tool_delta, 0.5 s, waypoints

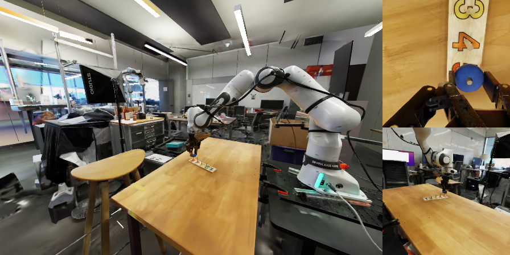R 20 381 858, 1 100 -1, -71 0 -70, 38. Camera 442, 0 20 98, 100 -1 0

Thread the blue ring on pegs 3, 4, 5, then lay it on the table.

R495502521499498500462
